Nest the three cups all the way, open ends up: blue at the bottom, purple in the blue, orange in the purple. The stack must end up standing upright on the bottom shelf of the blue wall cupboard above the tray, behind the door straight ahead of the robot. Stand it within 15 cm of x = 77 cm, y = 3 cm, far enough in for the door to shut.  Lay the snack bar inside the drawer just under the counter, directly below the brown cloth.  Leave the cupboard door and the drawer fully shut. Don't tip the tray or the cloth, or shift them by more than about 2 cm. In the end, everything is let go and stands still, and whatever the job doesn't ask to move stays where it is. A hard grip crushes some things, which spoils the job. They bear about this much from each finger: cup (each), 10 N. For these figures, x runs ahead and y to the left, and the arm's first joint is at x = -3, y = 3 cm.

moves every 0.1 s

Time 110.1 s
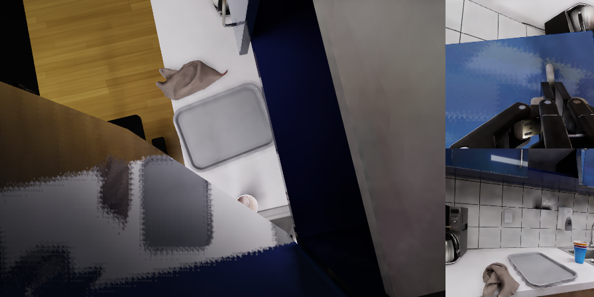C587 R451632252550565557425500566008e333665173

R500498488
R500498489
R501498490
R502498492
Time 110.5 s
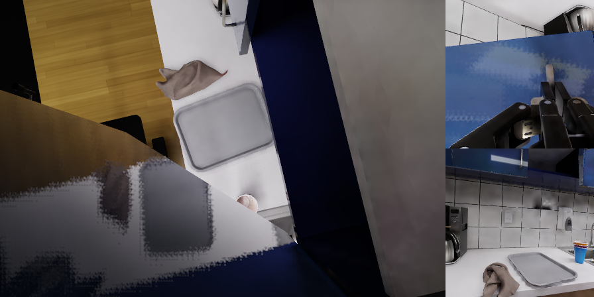C587 R450632250550565557425499566008e333665172

R503498494500503499492
R504498496500503499492
R505498497
R505498498
R505498498
R505498498
R505498498
R505498498
R505498498
R505498498
R505498498
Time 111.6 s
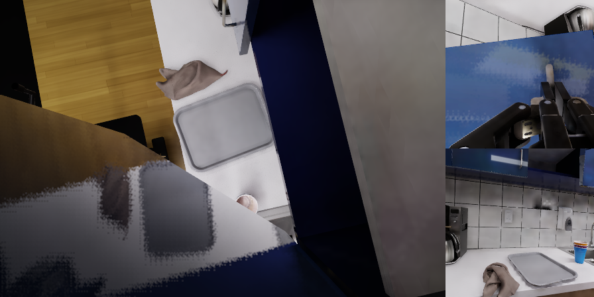C587 R450632250550565557425499566008e333665172

R505498498500502499524
R505498498500502499524
R505498498500502499524
R502501503500501500514
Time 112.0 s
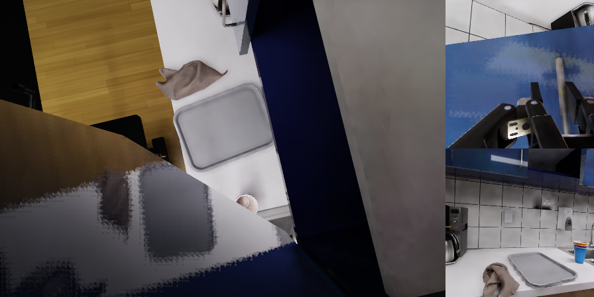C587 R452630247553564555428500569030e332665173

R500504508500499501505
R499507511
R499506511
R498505510
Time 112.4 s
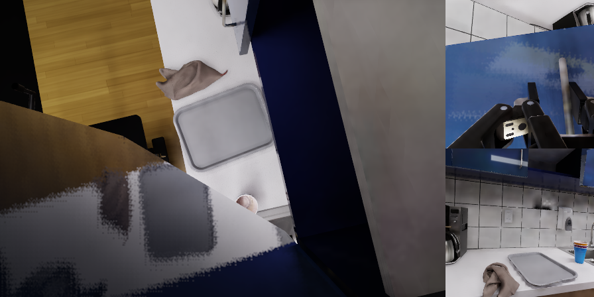C587 R453631247553565555428500569032e333665173

R496503508
R495501506
R495499504
R496499502
